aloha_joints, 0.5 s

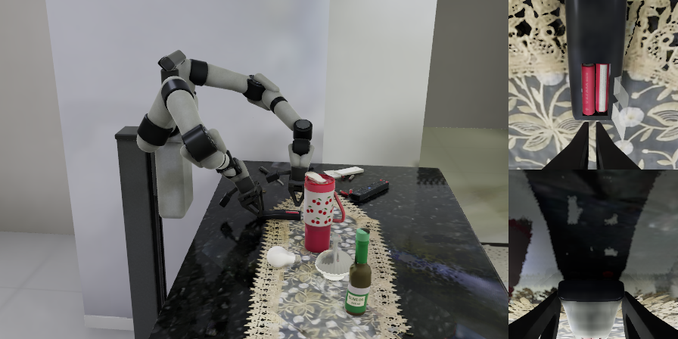R joints -60 51 -104 -135 -83 12 -70, 287 -45 22, 49 -2 -87, 4 100 0, 43. L joints -75 14 -81 -76 -23 -35 -67, 415 -53 61, -2 0 -100, 4 100 0, 5. Camera 438 -1755 800, -9 93 -34, 100 10 0
[-1.310, 0.241, -1.412, -1.329, -0.397, -0.611, -1.161, 0.06, -1.053, 0.894, -1.809, -2.356, -1.440, 0.213, -1.228, 0.48]

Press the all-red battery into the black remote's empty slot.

[-1.262, 0.208, -1.410, -1.273, -0.429, -0.637, -1.145, 0.05, -1.053, 0.894, -1.809, -2.356, -1.440, 0.213, -1.228, 0.34]
